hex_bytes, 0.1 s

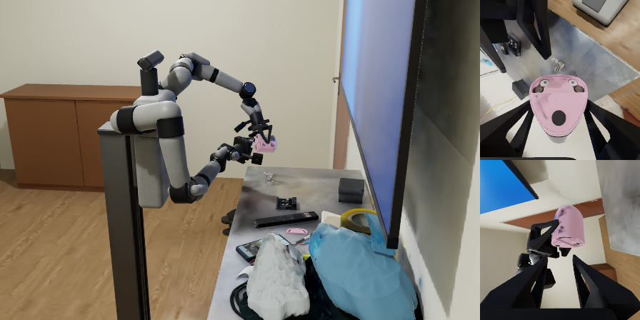R 46 678 2053, 54 -4 84, -16 98 15, 42. L 102 695 2110, 27 85 -46, -35 53 77, 76. Camera 836, 0 34 94, 100 0 0

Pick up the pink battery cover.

8677AA77D8538236C65E28277E282D7D78148879A6
